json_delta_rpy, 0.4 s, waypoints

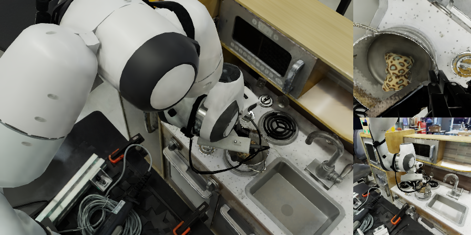R 577 15 139, 10 -8 -99, -60 79 -12, 5. Camera 137 -292 1084, 34 42 -84, 78 -62 0

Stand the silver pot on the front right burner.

{"arm": {"position": {"x": 1.9, "y": 1.3, "z": 1.3}, "rotation": {"roll": 0.3, "pitch": 0.1, "yaw": -0.5}, "grip": 0.01}}
